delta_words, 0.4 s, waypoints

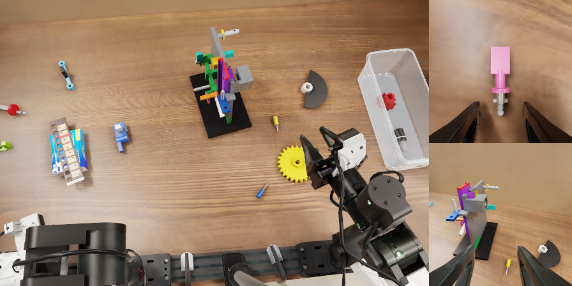R 195 650 273, -41 13 90, 91 0 42, 42. L -390 868 78, -14 91 39, 93 -2 37, 41. Camera 891, -1 93 37, 100 1 0

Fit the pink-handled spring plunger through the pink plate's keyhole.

R right 0 open 1 L left 3 down 9 away 11 tipaway 1 open 1
